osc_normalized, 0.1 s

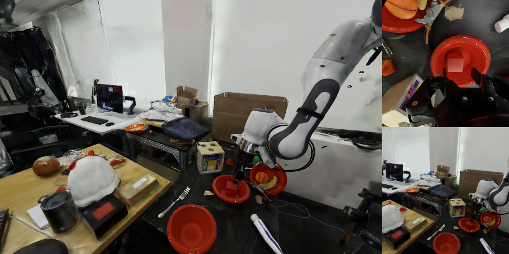R 579 8 100, 15 8 -99, -48 88 0, 60. Camera 323 524 565, 70 -62 -36, -66 -75 1

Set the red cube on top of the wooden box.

[0.020, 0.007, -0.081, 0.000, 0.000, 0.000, -0.37]
